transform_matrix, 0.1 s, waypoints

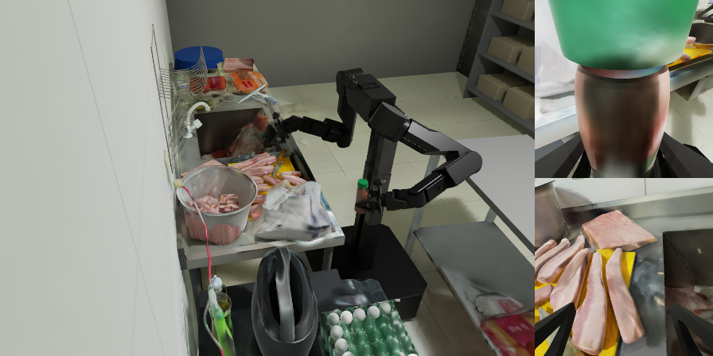R 406 -207 298, 90 27 -34, 22 -96 -18, 94. L 131 319 272, 85 -45 -27, -46 -89 1, 49. Camera 767 1511 1325, -17 -79 -59, -98 20 0
right matrix: 0.374 0.218 0.901 0.406 -0.092 -0.958 0.270 -0.207 0.923 -0.184 -0.339 0.298; gripper: 0.094
left matrix: 0.240 -0.465 0.852 0.131 -0.120 -0.885 -0.449 0.319 0.963 0.006 -0.269 0.272; gripper: 0.049

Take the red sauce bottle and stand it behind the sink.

right matrix: 0.354 0.353 0.866 0.386 0.025 -0.929 0.368 -0.210 0.935 -0.108 -0.338 0.319; gripper: 0.090
left matrix: 0.195 -0.599 0.777 0.140 -0.137 -0.801 -0.583 0.240 0.971 0.008 -0.238 0.292; gripper: 0.038
